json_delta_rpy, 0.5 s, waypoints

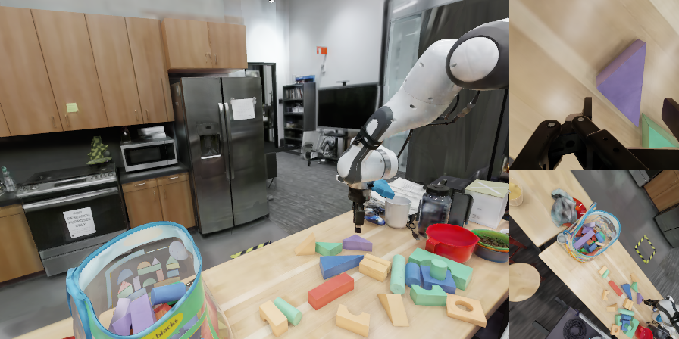R 523 -138 87, 1 1 -100, -61 80 0, 69. Camera 59 635 585, 79 -55 -28, -59 -81 -7

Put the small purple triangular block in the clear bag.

{"arm": {"position": {"x": 1.2, "y": 0.4, "z": -53.0}, "rotation": {"roll": -0.5, "pitch": 0.3, "yaw": 1.0}, "grip": 0.88}}
